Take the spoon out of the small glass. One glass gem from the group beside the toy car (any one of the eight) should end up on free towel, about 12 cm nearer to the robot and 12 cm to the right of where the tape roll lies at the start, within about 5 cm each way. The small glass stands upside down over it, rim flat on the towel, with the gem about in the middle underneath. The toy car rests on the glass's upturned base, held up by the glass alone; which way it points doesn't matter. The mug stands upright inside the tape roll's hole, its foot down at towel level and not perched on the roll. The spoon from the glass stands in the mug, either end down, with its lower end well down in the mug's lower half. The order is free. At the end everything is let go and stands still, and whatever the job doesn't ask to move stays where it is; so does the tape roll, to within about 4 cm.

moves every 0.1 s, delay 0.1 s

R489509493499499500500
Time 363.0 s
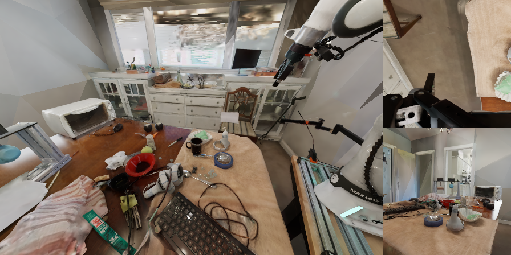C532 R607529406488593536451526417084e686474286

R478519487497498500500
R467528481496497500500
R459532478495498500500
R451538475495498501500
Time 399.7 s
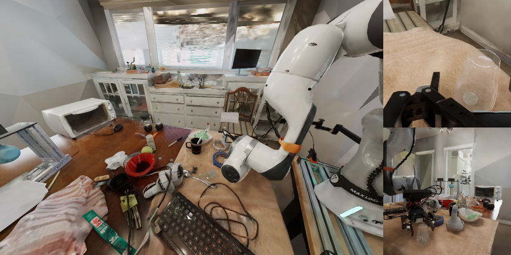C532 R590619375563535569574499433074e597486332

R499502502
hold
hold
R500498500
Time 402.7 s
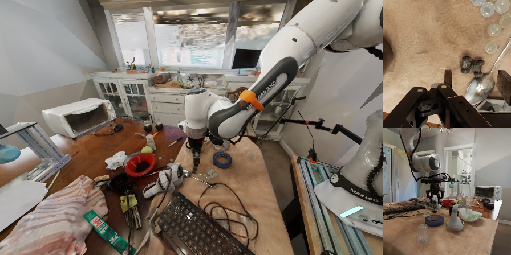C532 R506613350501600503498503400051e604481334

R497509497497502501500
R498502498497502500500
hold
hold
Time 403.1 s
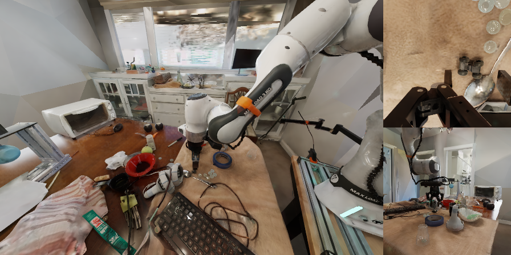C532 R505616349500600502497502400051e602483335

R500501498
R501501498
R501501498
R501501498
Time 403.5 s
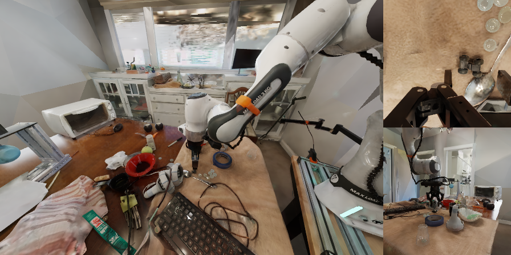C532 R505616349500600500496500400051e602483336

hold
hold
hold
hold
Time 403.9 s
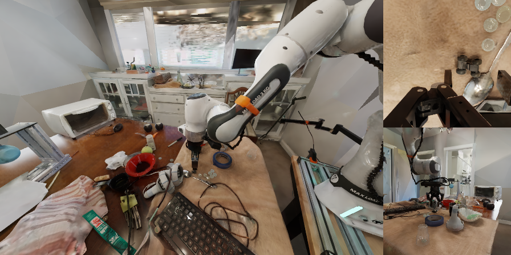C532 R505616348500600499495499400051e602484336

hold
hold
hold
R499509500
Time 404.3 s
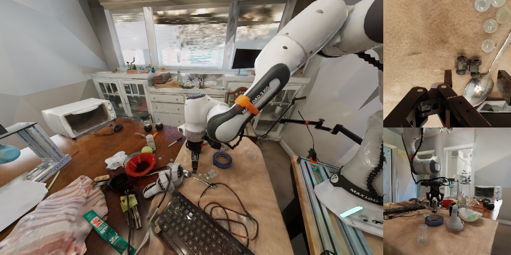C532 R505616348501600499495499400051e602484337

R499518499501500500500
R498524499
R497528500
R494526502
R493524503502501503500
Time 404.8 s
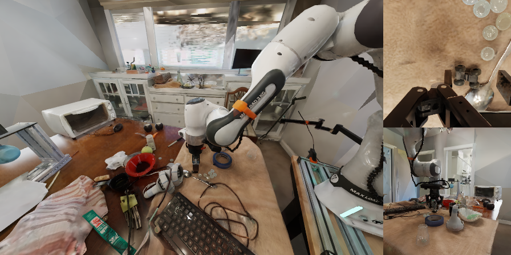C532 R506622347503600498495498400051e600486338

R492516503503501503500
R493510503503501503500
R493504503504500503500
R493502503504500503500
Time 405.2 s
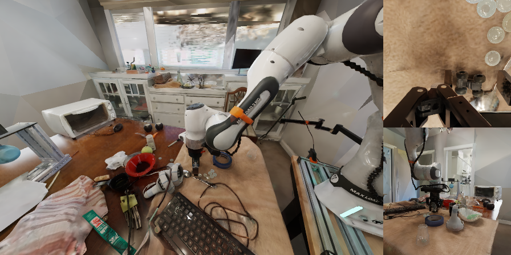C532 R506626347503600496495497400051e598489339

R494501503504501503500
R494502504504501503500
R496502502503501502500
R498502501
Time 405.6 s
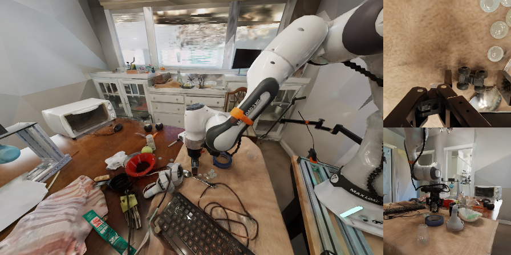C532 R505626348501600499495499400051e597489338

R500501500501501500460
R501501500500501500460
R502500500500500500460
R501500500500500500461
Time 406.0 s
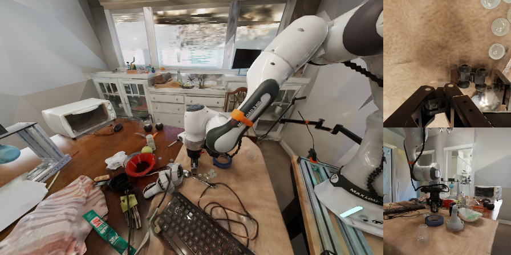C532 R504627348500600500495500400037e597489338

R502500500500500500467
R502500500500500500467
R502500500500500500467
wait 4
R502486500
R502473501
R507459502
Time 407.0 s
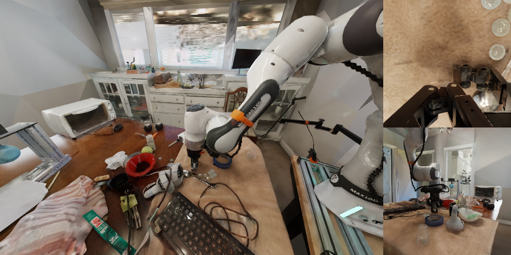C532 R504626348500600500495500400034e597488338

R512449502
R525447503
R535448504498499497490
R555454509498498497490
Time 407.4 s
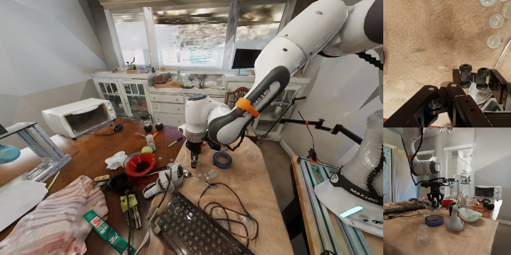C532 R505615350498600502493502400034e603483335

R570460513497498497490
R585470517498498498490
R593477519498498498490
R596483519
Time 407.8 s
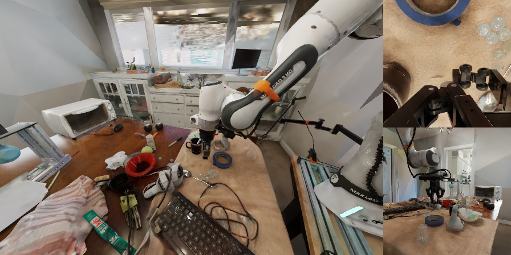C532 R521606356500600501493501400034e615473331

R594486519
R592487520499497501490
R591487521500497502490
R589487521500497502490
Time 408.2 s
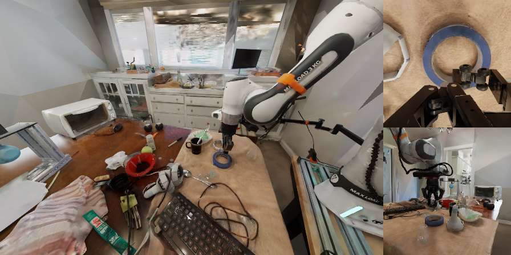C532 R548604363502600500493500400034e630466324

R588487521500498503490
R582489520501498503490
R577492519501498503490
R563500515501497503490
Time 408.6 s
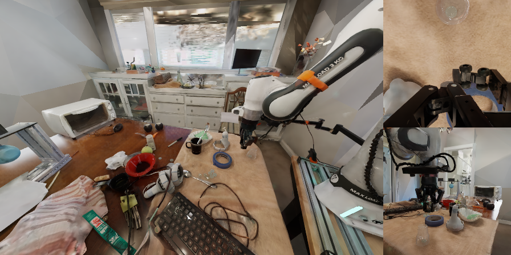C532 R574603370503600499492500400034e643462316

R551506511500497503490
R531510507500497502490
R516512504500497502490
R505507503500497502490
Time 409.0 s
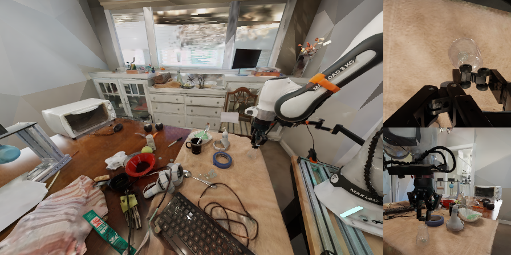C532 R590606373502600500492500400034e649462312

R500504504500497501490
R498501505
R498500505
R498499505
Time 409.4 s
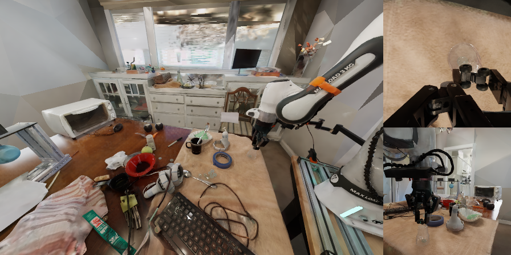C532 R591608373501600500493500400034e649462312

R498499505
R498499505
R497499504
R496499503
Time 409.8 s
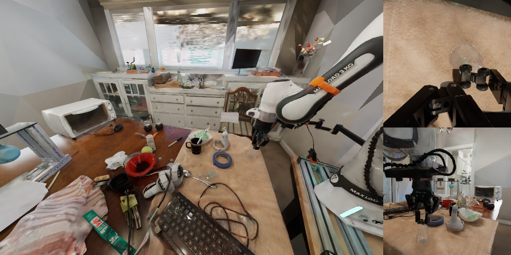C532 R591608374501600500495500400034e648462312

R496500501
R497500500
hold
hold
